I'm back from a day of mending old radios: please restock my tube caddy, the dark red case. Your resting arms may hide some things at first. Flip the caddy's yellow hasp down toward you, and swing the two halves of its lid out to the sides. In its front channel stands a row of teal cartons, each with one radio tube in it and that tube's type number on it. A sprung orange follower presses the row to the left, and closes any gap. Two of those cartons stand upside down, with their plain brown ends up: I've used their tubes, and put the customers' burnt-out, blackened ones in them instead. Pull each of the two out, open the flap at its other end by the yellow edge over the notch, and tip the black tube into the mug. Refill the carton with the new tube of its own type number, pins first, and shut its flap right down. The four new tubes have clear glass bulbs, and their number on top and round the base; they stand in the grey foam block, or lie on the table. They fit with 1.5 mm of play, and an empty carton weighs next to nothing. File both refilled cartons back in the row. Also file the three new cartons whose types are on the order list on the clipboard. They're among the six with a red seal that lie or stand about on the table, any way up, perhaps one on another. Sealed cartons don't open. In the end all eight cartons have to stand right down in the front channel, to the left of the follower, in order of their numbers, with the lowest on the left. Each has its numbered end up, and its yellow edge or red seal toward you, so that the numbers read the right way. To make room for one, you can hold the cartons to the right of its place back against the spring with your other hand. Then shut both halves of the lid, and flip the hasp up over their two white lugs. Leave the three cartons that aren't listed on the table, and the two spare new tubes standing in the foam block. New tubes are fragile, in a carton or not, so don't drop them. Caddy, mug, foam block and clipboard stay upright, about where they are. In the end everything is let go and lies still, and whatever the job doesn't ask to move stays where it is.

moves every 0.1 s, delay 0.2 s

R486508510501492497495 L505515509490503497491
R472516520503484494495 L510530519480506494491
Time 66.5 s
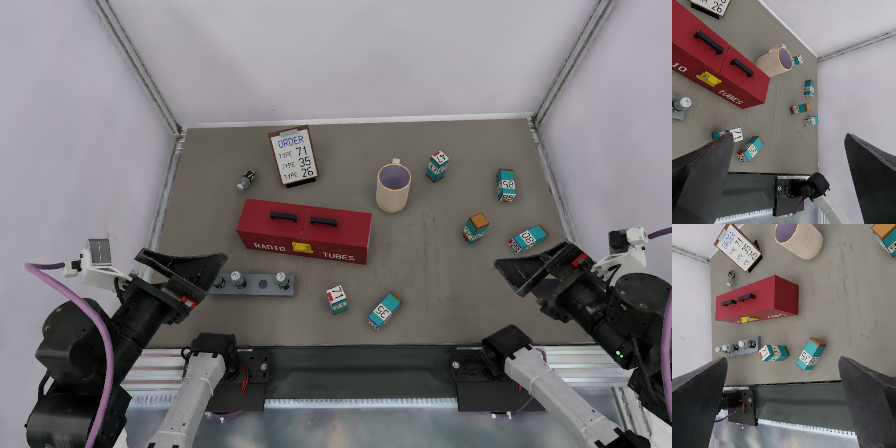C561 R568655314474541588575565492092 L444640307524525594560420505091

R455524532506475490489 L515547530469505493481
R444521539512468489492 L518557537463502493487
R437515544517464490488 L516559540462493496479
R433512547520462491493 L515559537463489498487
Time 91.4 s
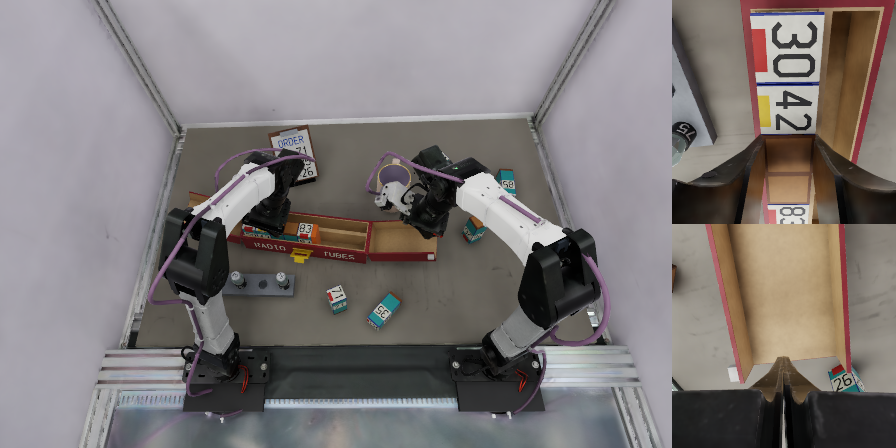C561 R541714358471595509527499596000 L453719367461592506514499599035

L503477498
L503483498
L503485499
L503485499
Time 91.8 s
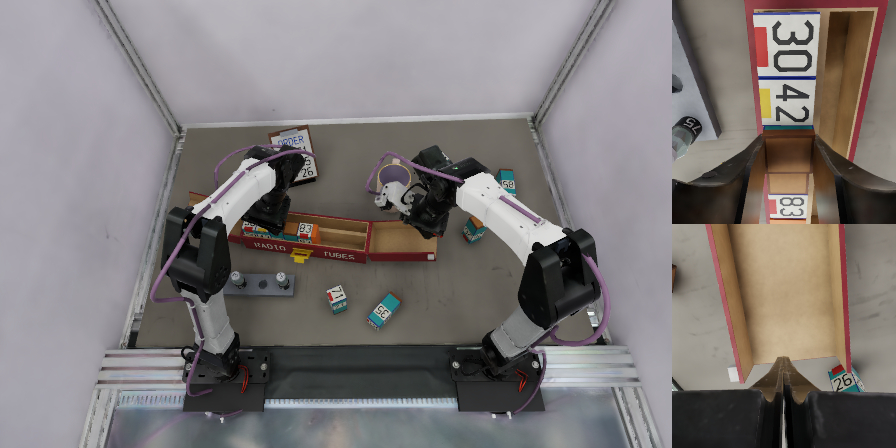C561 R541714358471595509527499596000 L453717367461592505514501599035

L503487499
L502491499
L502494499
L502495499
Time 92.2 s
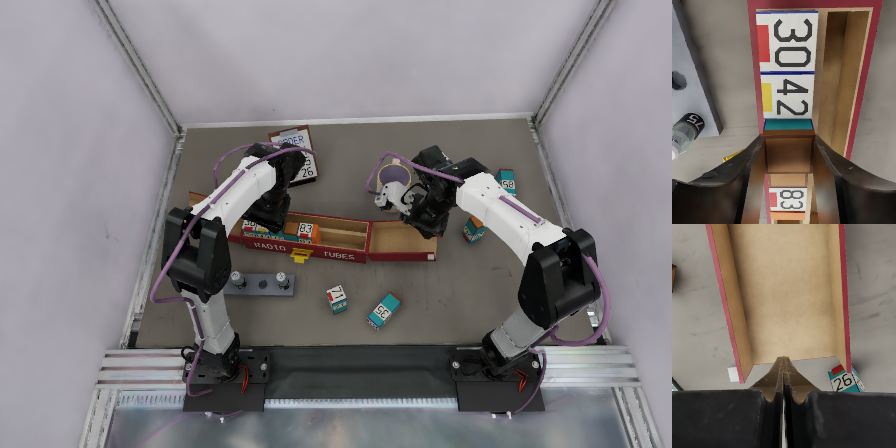C561 R541714358471595509527499596000 L453715367460591505514501599035

L502495499
L502495499
L502496499
L502497499
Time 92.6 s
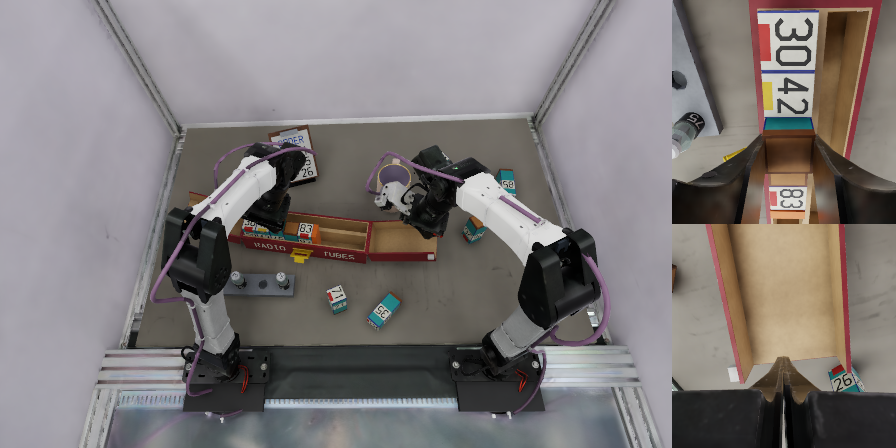C561 R541714358470595509527499596000 L453714367460591505514501599035

hold
L502501500
L502502500
L502502500
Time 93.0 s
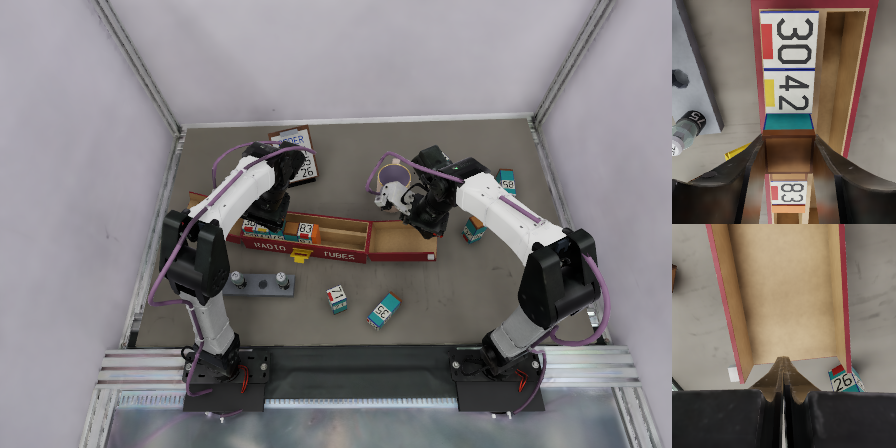C561 R541714358470595509527499596000 L453713367460591506514500599035

L502502500
L502502500
L502502500
L501502500
L501502501
hold
L501485501
L502469501
L503452500
L503446500501500499490
L504451499505500497490
L503459497509500495490
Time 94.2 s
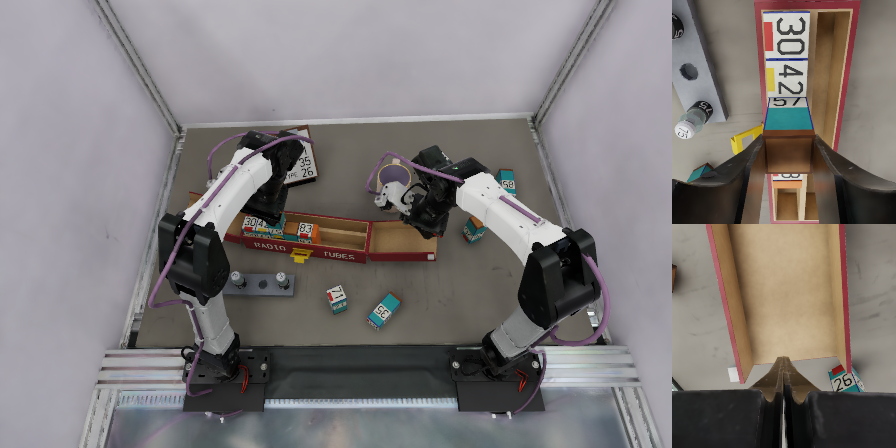C561 R541714358470595509527499596000 L453702368460591508514498599035

L503477497507500496490
L503486499505499496490
L503495502503499498490
L499501506
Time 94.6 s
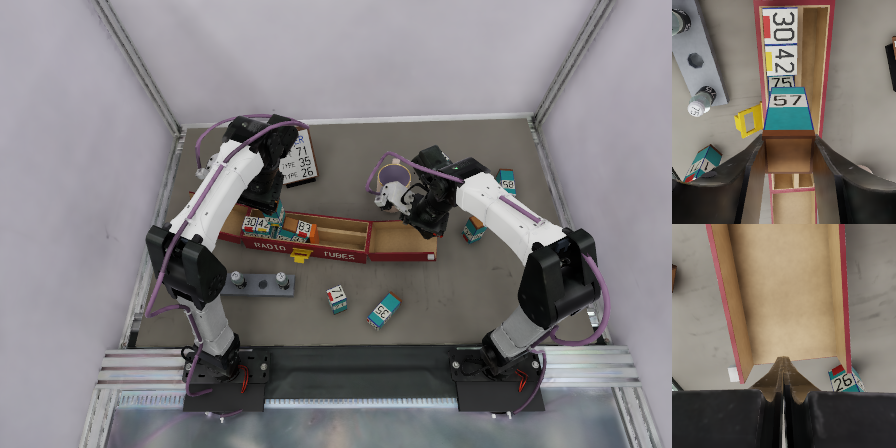C561 R541714358470595509527499596000 L454690366464592514515491598035

L496502507502498501490
L496502507502498502490
L496502507502498502490
L496502507502498502490
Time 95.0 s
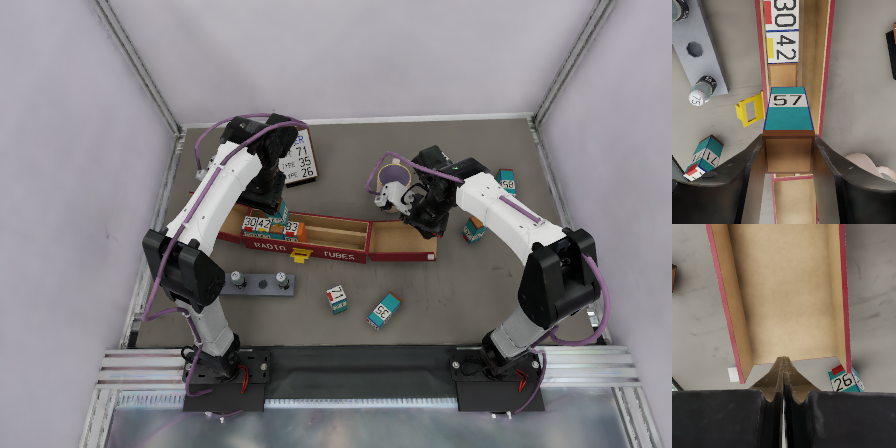C561 R541714358470595509527499596000 L456689365467593514515490598035

L496502506
L497502506
L498502505
L498502504
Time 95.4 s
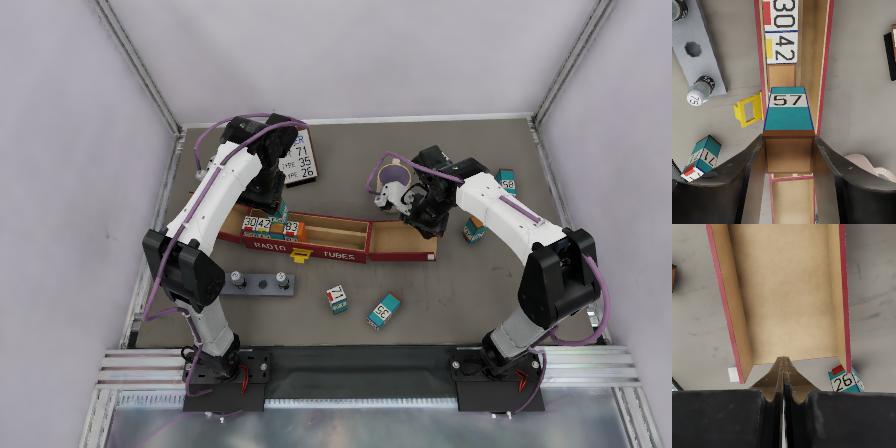C561 R541714358470595509527499596000 L455689366466593515514489598035

L499502502
L499502501
hold
hold
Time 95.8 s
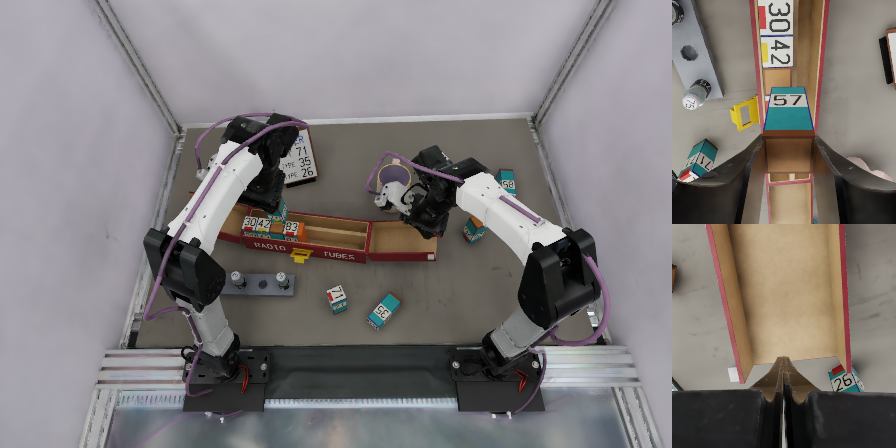C561 R541714358470595509527499596000 L455689367465592516514489598035

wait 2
R487484503507500507514 L520499501501506496490
R474469506514499513511 L540498502502511492490
R452457512519501524534 L567502504497515484490
R434447517524502532523 L588505505492518476490
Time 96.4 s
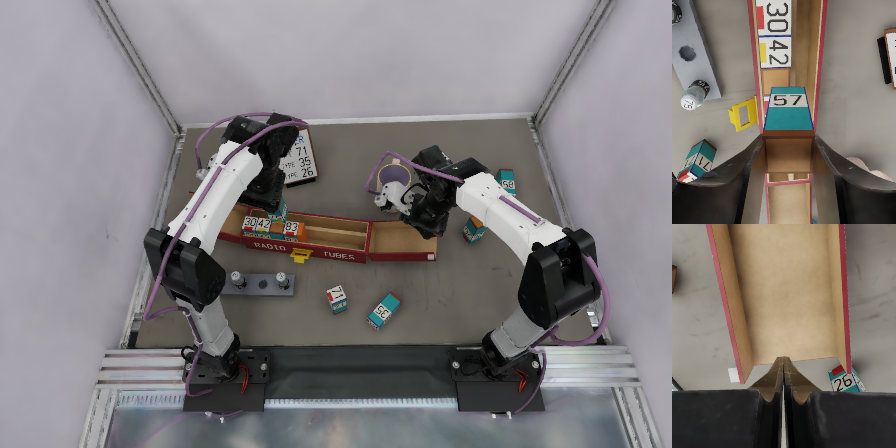C561 R540714358469595510528499596006 L456689367465592517515488598035

R420453519522502538540 L595515504487518469490
R414464521519502541526 L594524499483518464490
R423472518516501538529 L582523493486517464490
R432470517516499535513 L573517493492516465490
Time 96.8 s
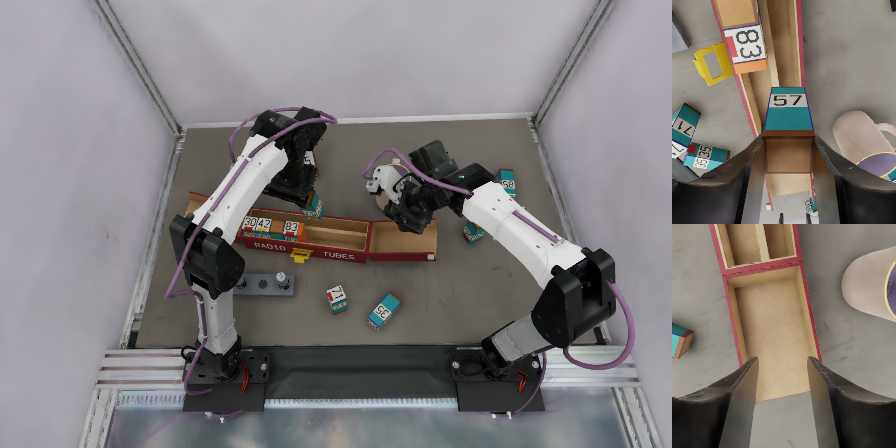C561 R523701363446579528531487594049 L477692371485598515525489596035

R452469514514499526508 L553506493497512474490
R469471510511499519500 L536500492498510482490
R483479505508500512500 L524491494500507488490
R490487500505499507500 L516492493500506491490
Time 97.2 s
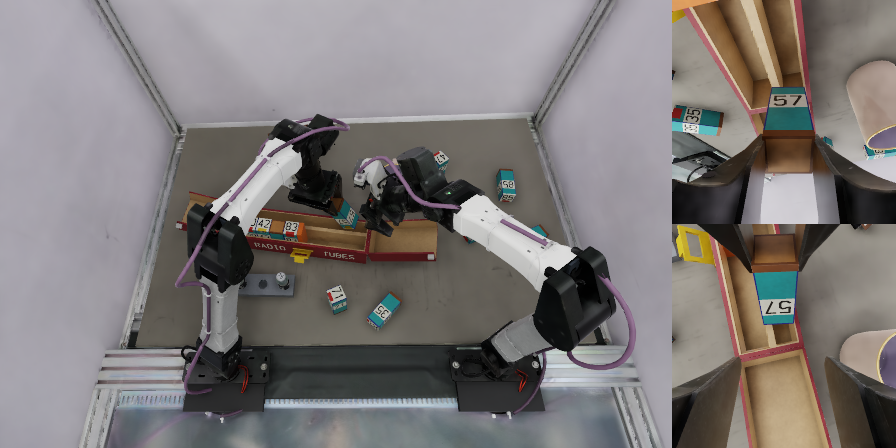C561 R507696368428559536535487593070 L492700371509599506531492595035

R493491497504499505500 L513493492500505493490
R494492496503499504500 L512494492500505494490
R495492496503499503500 L509494492500505495490
R497493497502499502500 L506494493500504497490
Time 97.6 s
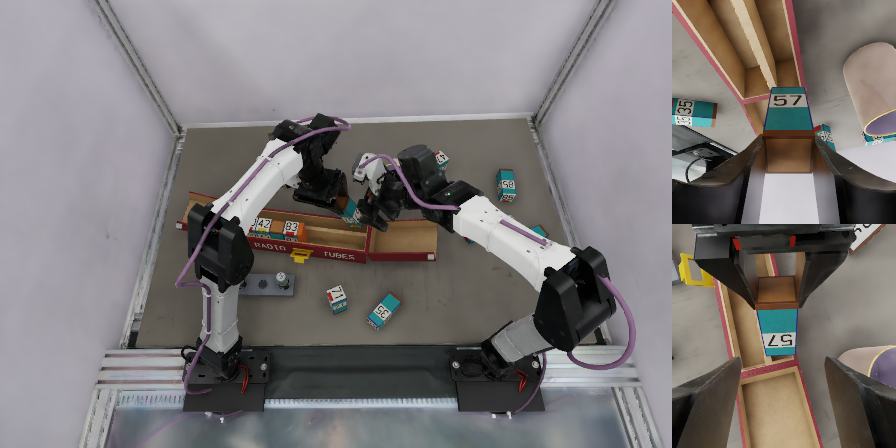C561 R504694369424554538536486592070 L495699371515599506532489594035

R498495499 L502494496
L500494498
R501502500 L499495499
R501503500 L498496499
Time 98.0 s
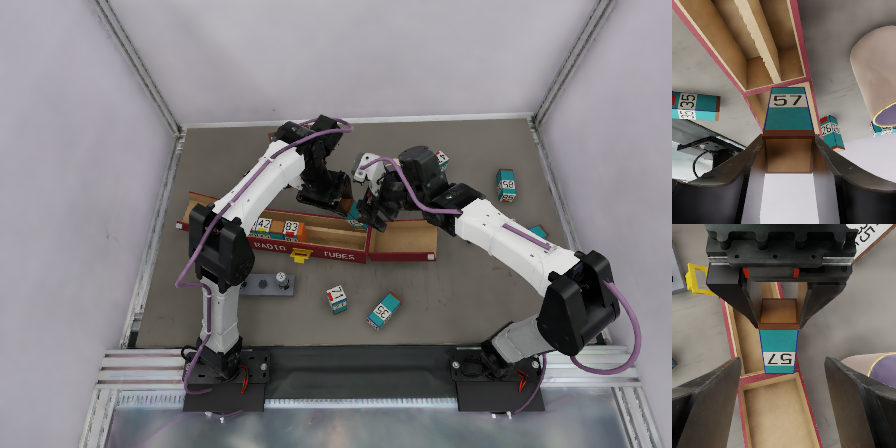C561 R503691368423550538535485592070 L497699370519598505536489593035

R501503500 L498498499
R501503500 L499501500
R501502500 L499503500
R501502500 L499503500
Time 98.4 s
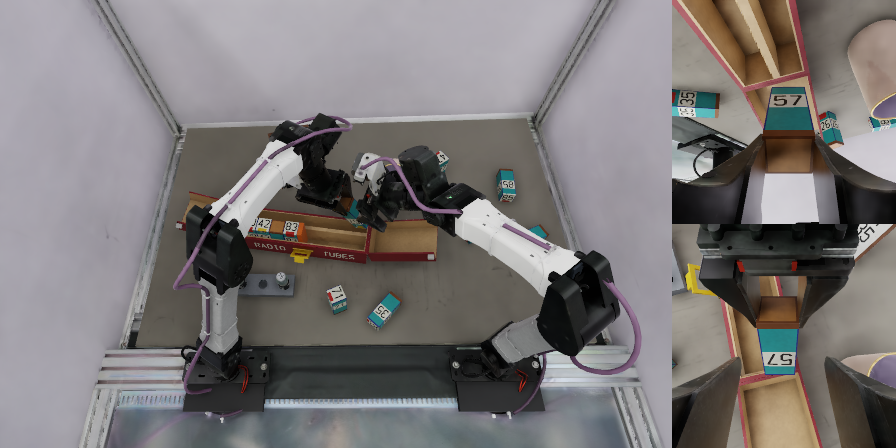C561 R503691368423550538535485592070 L497697369520598506536487592035

R501502500 L499503500
R501503500 L499503500
R501502500 L499503500
R501502500 L499503500
R501502500 L499503500
L499503500
L499503500
L499502500
R493510504 L500502500
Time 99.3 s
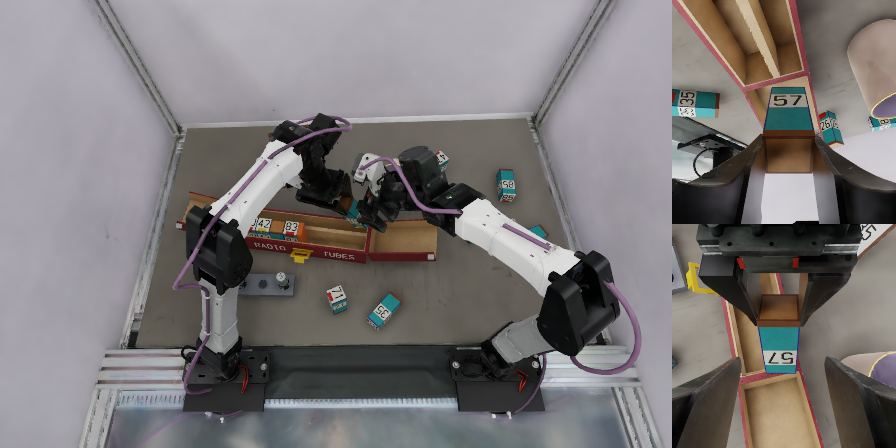C561 R503691368423551538535485592070 L497697369520598506536487592035

R486519507500501499500
R480527510
R478530510
R485520510502503500500
R492508510503504501500
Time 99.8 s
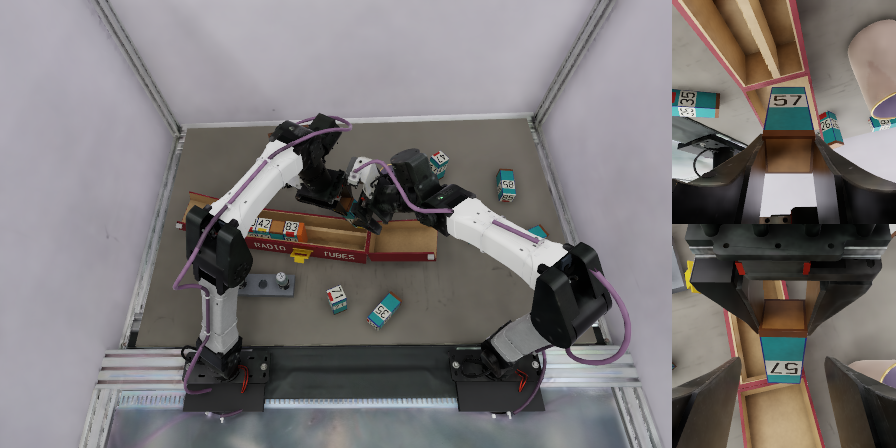C561 R500697368423553535533486593070 L497697369520598506536487592035

R496498509504504502500
R497497507503504502500
R498498505502504501500
R499500504502503501500
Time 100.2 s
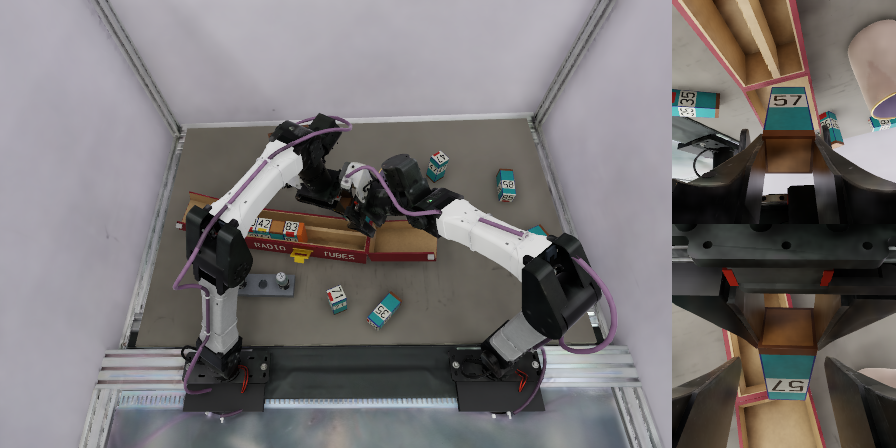C561 R497701370423553536534486593070 L497697369520598506536487592035

R499500503501502500460
R500500502501502500460
R500499502501501500466
R499499501500501500489
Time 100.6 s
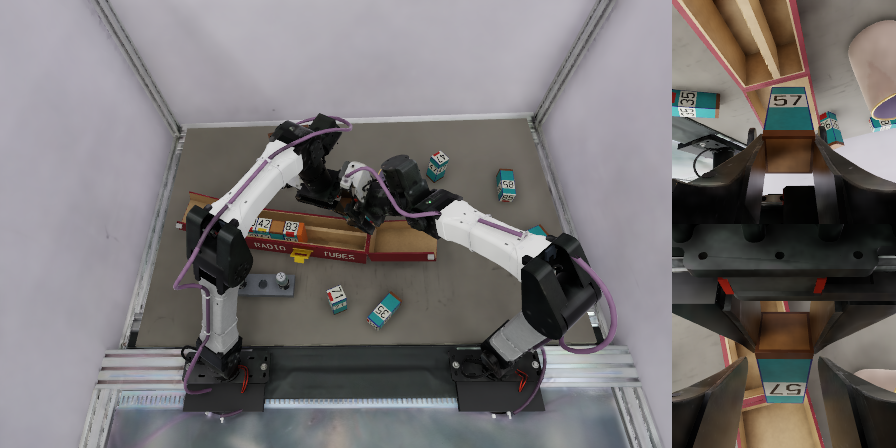C561 R497701370424552538536485592047 L497697369519598506536488592035

R499499501500500501489
R499499501500500500489
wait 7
R499498501
R499498501
R499498501
R499498501
R500498501
R500498501
R500498501 L500499500500499500521
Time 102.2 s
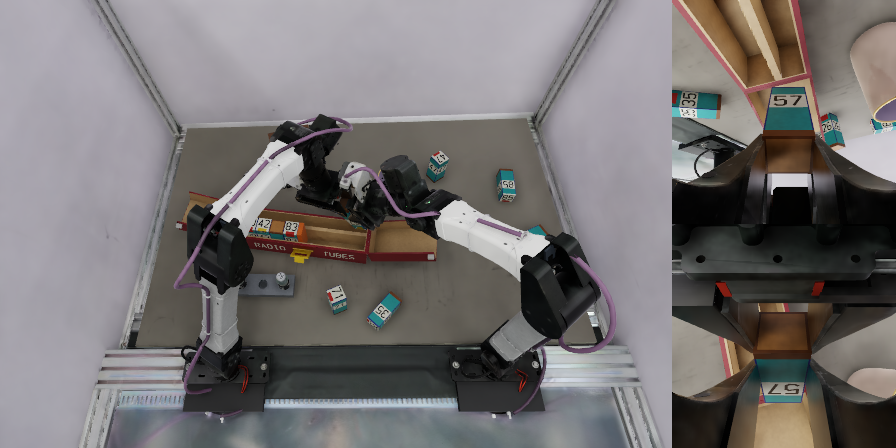C561 R497701370424552538536485592035 L497698369519598505536488592035

R500498501 L500499500500499500521
R500498500 L500499500500499500519
hold
hold
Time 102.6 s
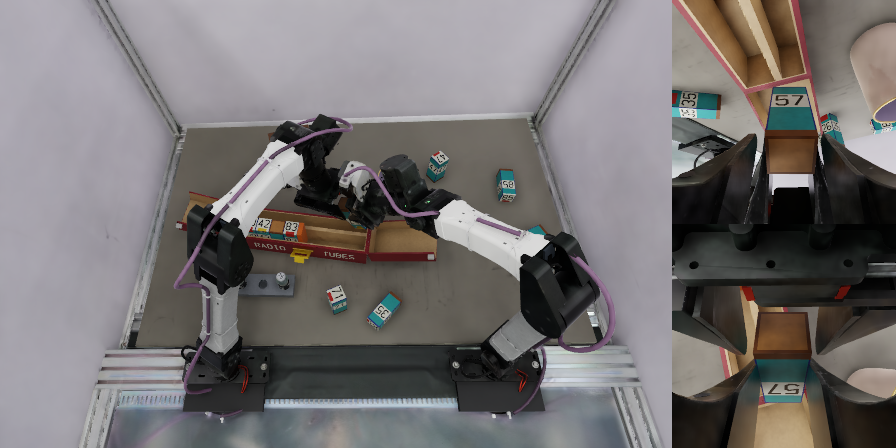C561 R497701371424552539537485592035 L497698369519598505536488593054

hold
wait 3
L492486502
L484474503
L475464502503501500500
